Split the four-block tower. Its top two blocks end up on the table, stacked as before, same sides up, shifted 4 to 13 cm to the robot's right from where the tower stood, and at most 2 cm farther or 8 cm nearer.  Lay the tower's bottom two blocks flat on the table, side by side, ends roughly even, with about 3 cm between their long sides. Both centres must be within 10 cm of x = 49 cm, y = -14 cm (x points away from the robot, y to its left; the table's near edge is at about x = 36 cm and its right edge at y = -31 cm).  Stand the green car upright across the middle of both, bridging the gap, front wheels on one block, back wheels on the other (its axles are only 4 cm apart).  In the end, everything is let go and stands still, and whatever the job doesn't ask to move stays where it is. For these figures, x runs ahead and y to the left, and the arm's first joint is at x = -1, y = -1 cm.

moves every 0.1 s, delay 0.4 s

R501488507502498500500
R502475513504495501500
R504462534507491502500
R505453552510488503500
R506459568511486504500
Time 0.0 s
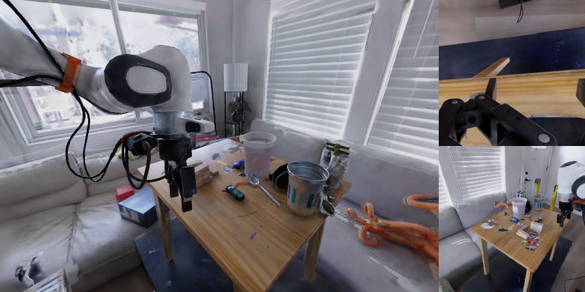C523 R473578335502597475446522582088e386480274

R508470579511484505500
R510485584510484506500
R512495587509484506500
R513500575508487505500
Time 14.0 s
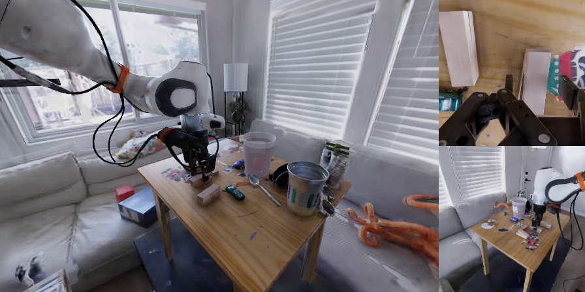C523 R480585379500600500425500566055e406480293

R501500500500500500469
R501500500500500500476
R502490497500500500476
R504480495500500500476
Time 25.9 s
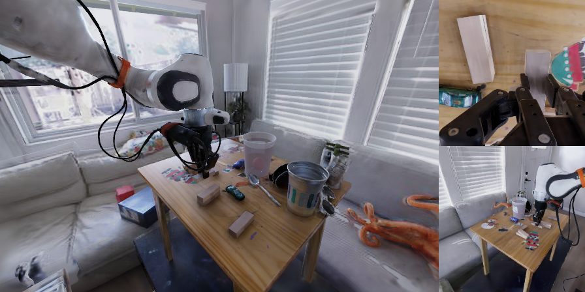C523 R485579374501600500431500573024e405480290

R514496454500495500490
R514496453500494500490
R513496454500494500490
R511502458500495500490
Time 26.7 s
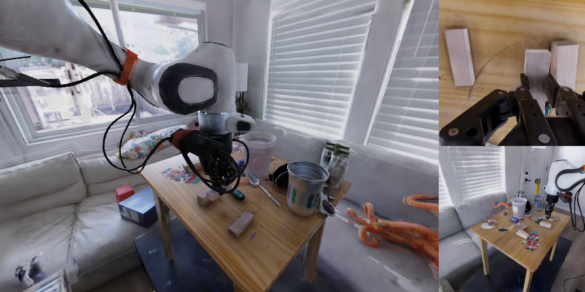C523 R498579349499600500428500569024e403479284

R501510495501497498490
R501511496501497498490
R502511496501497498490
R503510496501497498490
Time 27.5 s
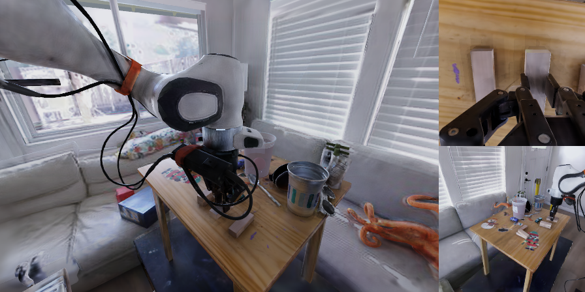C523 R499585342498600499426499567024e403479283

R505505498
R505503498
R505501498
R505501498
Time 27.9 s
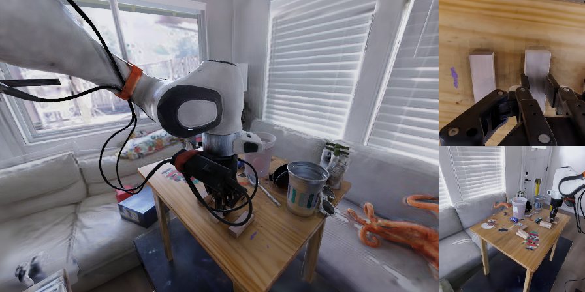C523 R499588342499600499426499567024e403479283

R505501498
R504501498
R502501499
hold
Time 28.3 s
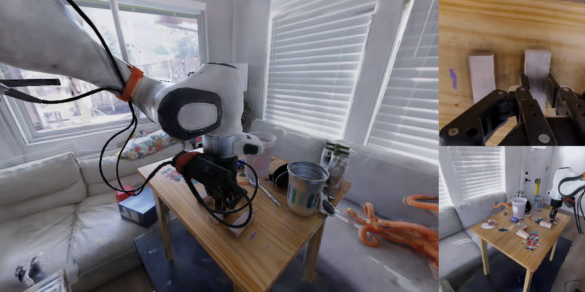C523 R499588342499600500426500567024e404479283

R499500502
R499500502
R499500502
hold
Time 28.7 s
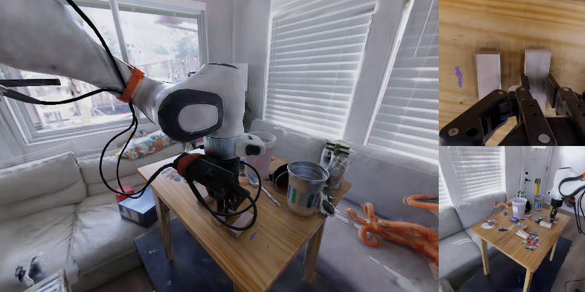C523 R500589341500600500425500566024e404479283

hold
hold
hold
R500500500500501500518
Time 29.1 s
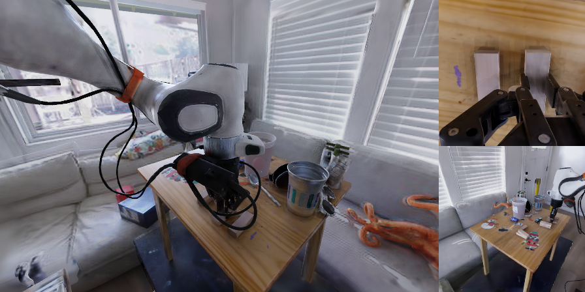C523 R500589341500600500424500566024e404479283

R500499500500501500518
R500487502500501500518
R501474503500501500510
R505465515500505500500
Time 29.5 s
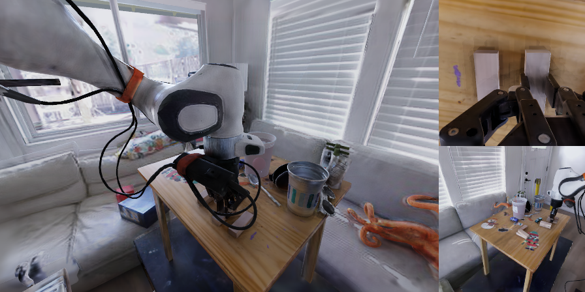C523 R500589341500600500424500566024e404479283

R507460525499509501500
R512468544499514502500
R518479560499517502500
R519492560499516503500
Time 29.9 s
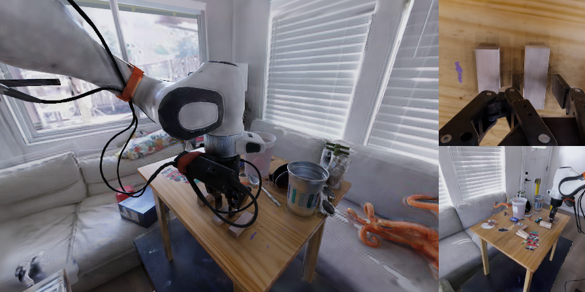C523 R501585342501600501425500566042e404479284

R518500554499514504500
R512503535499509505500
R507501520499506505500
R502497510499504504500
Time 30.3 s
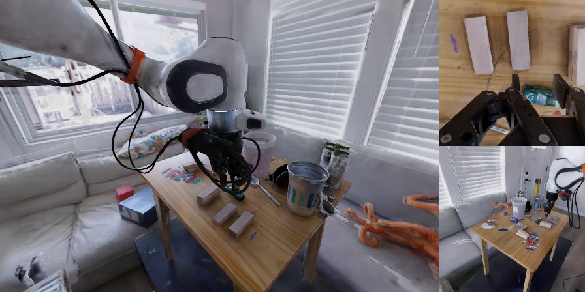C523 R505576355504600501434501575042e407480287

R498495506500503504500
R496494504500502503500
R495495504500502503500
R496496504501502503500
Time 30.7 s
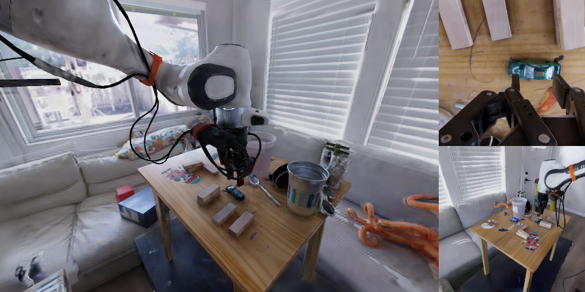C523 R509579363503600500439502579042e413482293

R498498503
hold
hold
R501502499
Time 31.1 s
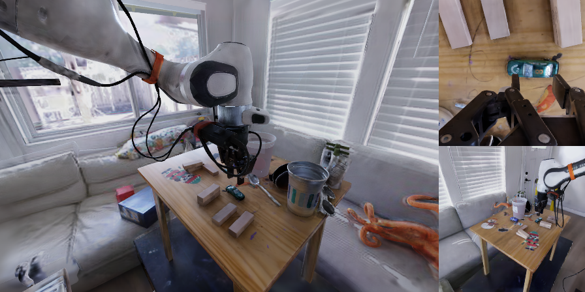C523 R508577364501600499440501580042e414482294

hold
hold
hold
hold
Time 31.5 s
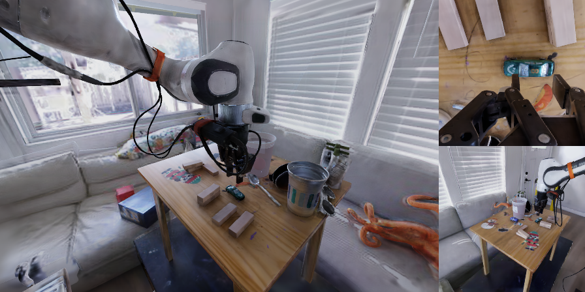C523 R508577364500600500441500581042e415482294

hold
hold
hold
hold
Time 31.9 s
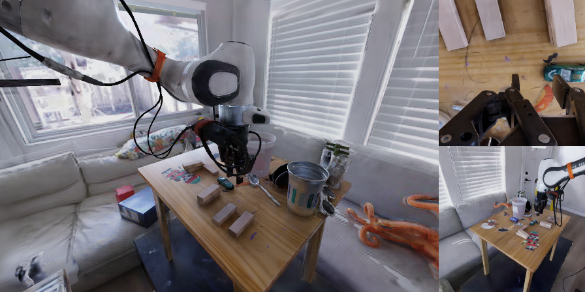C523 R508577364499600500441500581042e415482294

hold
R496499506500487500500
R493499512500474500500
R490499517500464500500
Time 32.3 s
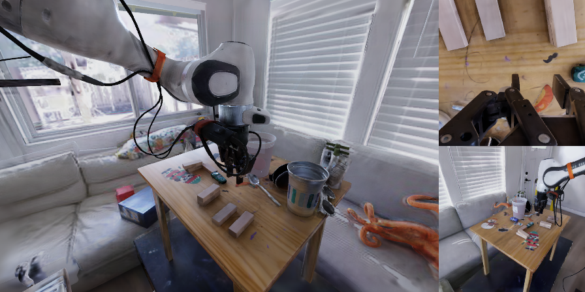C523 R508577364499600500441500581042e415482294

R488500520500459500500
R488500521500457500500
R488501521499456500500
R488501522499456500500
R489502522499456500500
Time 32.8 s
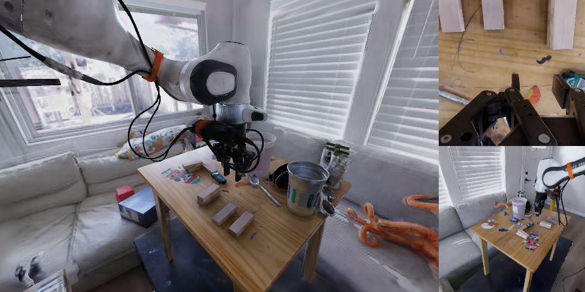C523 R506577368500600500420500560042e414482295

R489502521499456500500
R489502521499456500500
R489501521499456500500
R489501521499455500500
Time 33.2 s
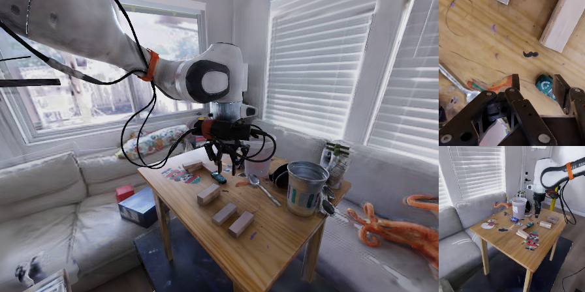C523 R502577374500600501402500519042e414482296

R490501520499457500500
R490501520499458500500
R494501514499471500500
R497501509498483500500
